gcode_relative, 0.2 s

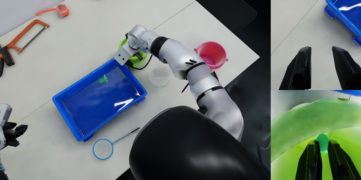R 394 -204 54, 23 -2 -97, 97 9 22, 14. L 368 247 189, 32 -32 -89, -78 -62 -5, 31. Camera 96 39 726, 24 -21 -95, -66 -75 0

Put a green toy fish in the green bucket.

T1 G91 G1 X0.1 Y0.2 Z0.0 A0.0 B0.0 C0.0 S8.6
